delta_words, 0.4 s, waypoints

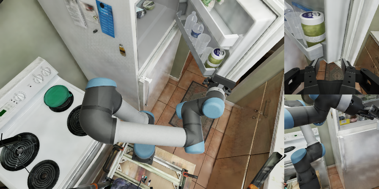R 401 675 421, 45 49 74, 86 -2 -51, 46. Camera 1074, 0 89 45, 100 0 0

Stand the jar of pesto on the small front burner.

R left 64 up 53 away 91 tipaway 7 cw 29 tipright 6 close 1
